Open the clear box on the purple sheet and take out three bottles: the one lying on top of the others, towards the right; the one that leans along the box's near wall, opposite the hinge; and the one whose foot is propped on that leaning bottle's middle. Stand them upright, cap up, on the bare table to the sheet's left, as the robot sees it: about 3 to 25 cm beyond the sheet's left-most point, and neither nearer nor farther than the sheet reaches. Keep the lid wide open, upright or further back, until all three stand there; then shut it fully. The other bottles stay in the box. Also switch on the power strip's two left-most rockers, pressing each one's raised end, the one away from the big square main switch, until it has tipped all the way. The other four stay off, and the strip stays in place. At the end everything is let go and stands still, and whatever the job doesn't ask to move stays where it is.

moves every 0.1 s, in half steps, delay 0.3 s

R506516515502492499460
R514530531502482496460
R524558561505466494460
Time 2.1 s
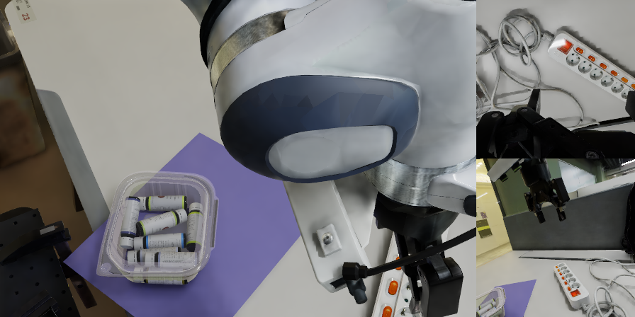C551 R540642328513599504479499598083e420537310

R534582581507454493460
R541608603509442492460
R549622614509434489460
R555632620510428486460
R562632620510426486467
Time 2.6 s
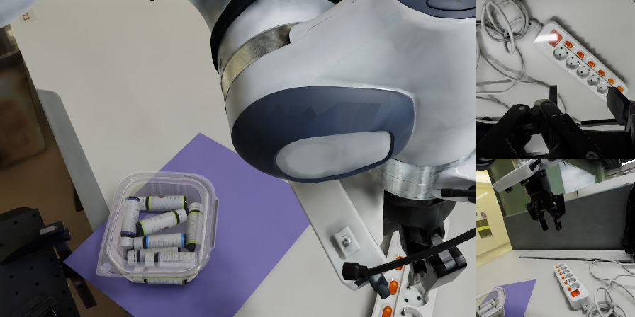C551 R543649337515599508463497593047e427537313

R568630621507426486477
R572628623507426486486
R571616614507432486500
R567606602508438487500
R559582576507452488500
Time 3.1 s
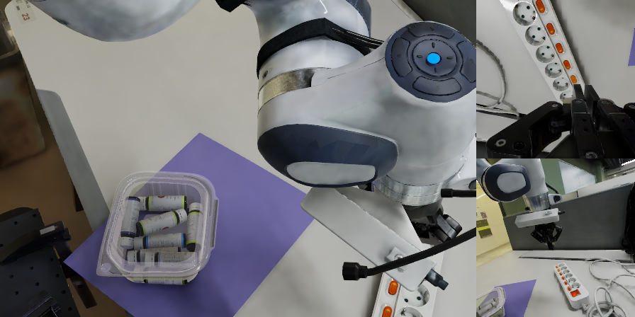C551 R550673360514596523426496567002e447543325

R551562557508464490500
R538534535507478493500
R527512518505488494500
R519498506504494495500
R512492504504496495500
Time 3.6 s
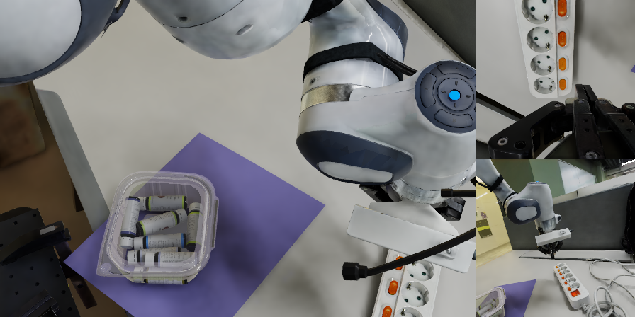C551 R558691377511595530407498538000e465554334

R507492503
R506494501
R504496499
R502496499
hold
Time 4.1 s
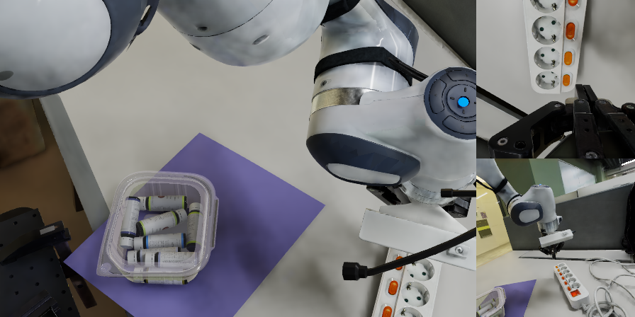C551 R560692379511594532406500534000e468557334

hold
hold
hold
hold
R502522506
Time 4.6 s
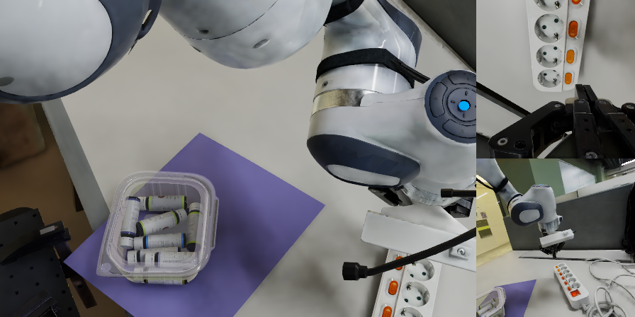C551 R561692379512594532406500534000e468557334

R505544511
R510568518
R515586521
R519590524
R521588524
R521562517
R520538511
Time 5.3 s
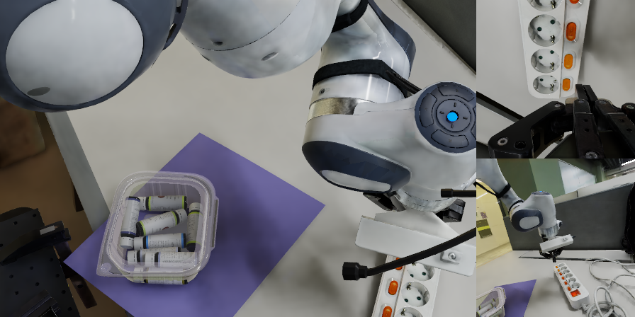C551 R560699381512594532406500534000e472560335

R516522506
R512518504
R509520503
R507524503
R507528503
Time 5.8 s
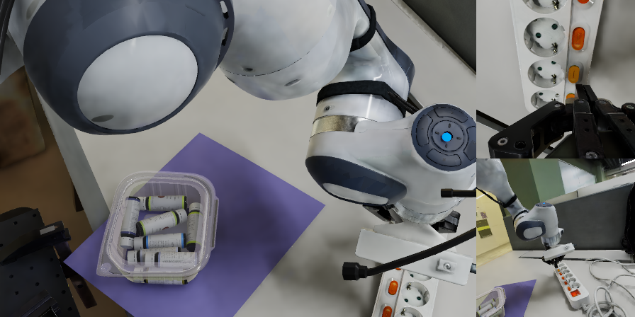C551 R562708383512594532406500534000e477567337

R507528503
R507528503
R506528501
R506524501
R506518501
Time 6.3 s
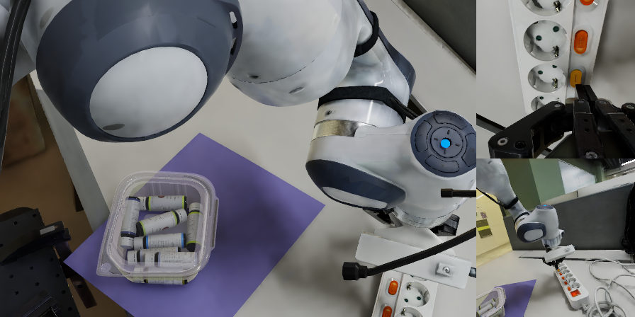C551 R562710383512594532406500534000e479568337

R504516502
R504514502
R501492504
R498470504
R504466524
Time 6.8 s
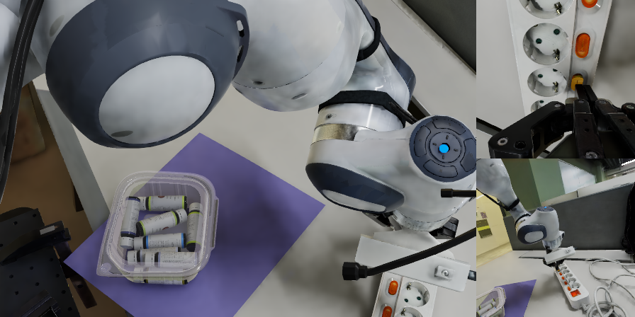C551 R562712384512594532406500534000e480569337

R509464542
R515476558
R516490562
R511500541496502505500
R506508520495502506500
